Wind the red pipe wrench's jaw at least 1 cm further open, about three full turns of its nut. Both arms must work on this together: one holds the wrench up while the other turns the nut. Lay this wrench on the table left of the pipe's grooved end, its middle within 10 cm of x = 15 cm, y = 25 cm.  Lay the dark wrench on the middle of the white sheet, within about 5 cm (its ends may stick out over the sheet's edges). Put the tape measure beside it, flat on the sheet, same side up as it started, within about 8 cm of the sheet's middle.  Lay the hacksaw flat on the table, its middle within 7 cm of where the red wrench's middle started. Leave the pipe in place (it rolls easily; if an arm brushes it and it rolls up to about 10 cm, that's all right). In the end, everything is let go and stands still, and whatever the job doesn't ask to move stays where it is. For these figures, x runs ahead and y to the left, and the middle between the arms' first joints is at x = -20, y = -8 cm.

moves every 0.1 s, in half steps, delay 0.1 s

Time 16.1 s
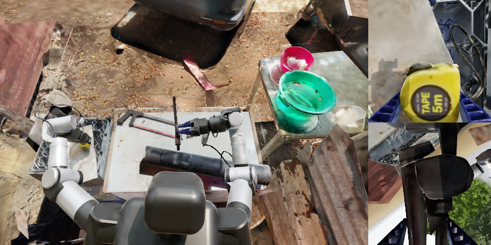C563 R492727354403522490495443418047e566724295 L356776353496599511600505495064e382702288

R490490498499502506490 L494510501
R490490498498502508490 L494510501
R488486499498500508490 L493510503
R492488500499500506490 L496506501
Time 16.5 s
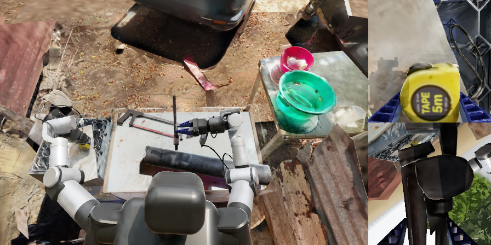C563 R491727353402520491496442418047e567725294 L355778354496599511600505494064e383703289

R496488501
R496488501
R496490501
R496490501
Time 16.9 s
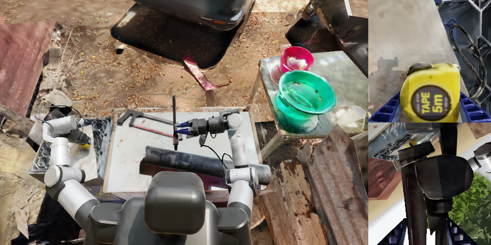C563 R490727353402520491496442418047e567725294 L355779354496599511600505495064e383703289

R496490501
R498492502
R500496500
hold
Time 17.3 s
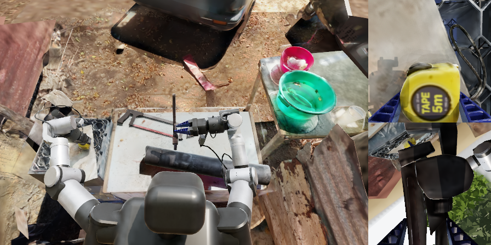C563 R490726354402519491497442418047e567725294 L354779354496599511600505495064e383703289

hold
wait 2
L500500502500500500521
L500500502500500500521
L500500500500500500516
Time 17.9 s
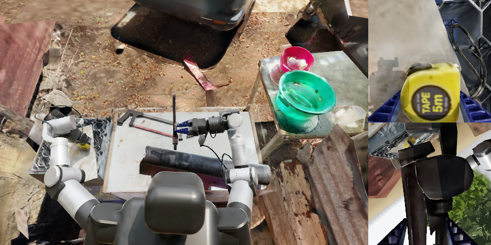C563 R490726354402518491497442418047e567725294 L354778354495599512600505495081e383703289

hold
hold
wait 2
L515458495501502496500
L527414490504504493500
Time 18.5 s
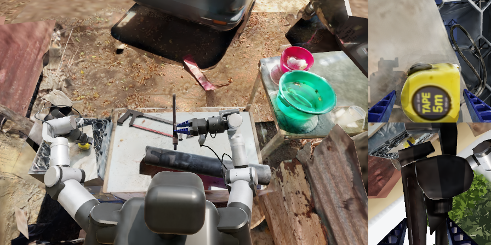C563 R490726354402518491497442418047e567725294 L356776353497599511600504494083e382702288

L544420497509508486500
L561456501511512480500
L564474498509510479500
L562474499509510479500
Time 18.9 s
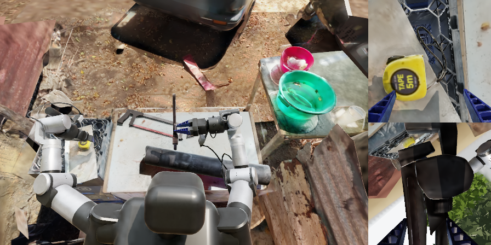C563 R490726354402518491497442418047e567725294 L367764353510598518599492488083e377700282

L566476500511512478500
L559480501511510480500
L557478500511510480500
L565476502512512476500e490500481
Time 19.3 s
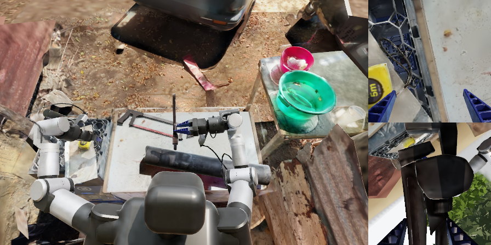C563 R490726354402518491497442418047e567725294 L379760353527594523595478480083e375701277

L561480501509510477500e491498484
L556482498508510481500
L566480498511512478500
L561480501511510480500
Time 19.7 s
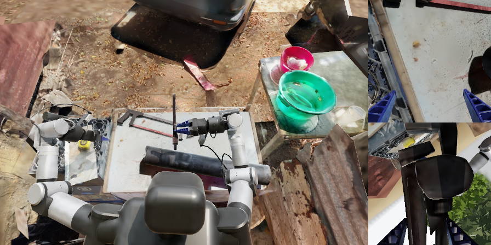C563 R490726354402518491497442418047e567725294 L393755353544586527588464470083e374703275

L559480501511510480500
L567476503512512476500
L561478501511510480500
L561478501511510480500
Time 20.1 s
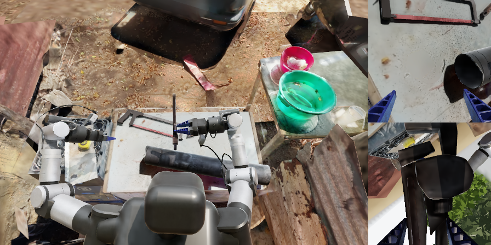C563 R490726354402518491497442418047e567725294 L405751354558576529580454461083e374707273

L567476501512512476500
L559480501509510477500
L559478501511510480500
L566476500511512478500
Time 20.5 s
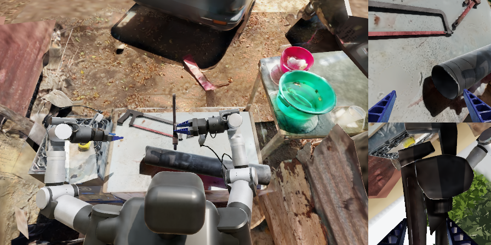C563 R490726354402518491497442418047e567725294 L418747354572563529568445452083e376712273

L562478499511510480500
L561478501511510478500
L567474501512512476500
L561478501509510479500
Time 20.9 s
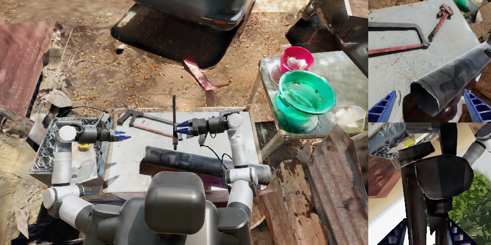C563 R490726354402518491497442418047e567725294 L432742353583549527554438443083e380718274

L561476503511510478500
L567474503513510476500
L561476501511510478500
L559474501511510480500
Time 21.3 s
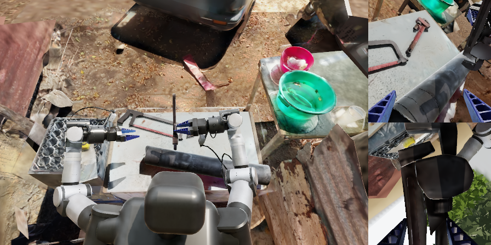C563 R490726354402518491497442418047e567725294 L444738354591533524540436435083e385724276

L565474502511510478500
L561478501509510477500
L561478501509510477500
L566478500511512478500
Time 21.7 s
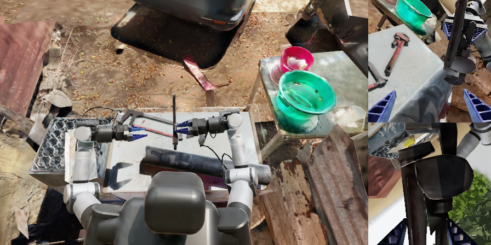C563 R490726354402518491497442418047e567725294 L457733354597517519525436428083e392730279

L562480499509510479500
L559478501509510477500
L563476502512510476500
L564478500509510479500
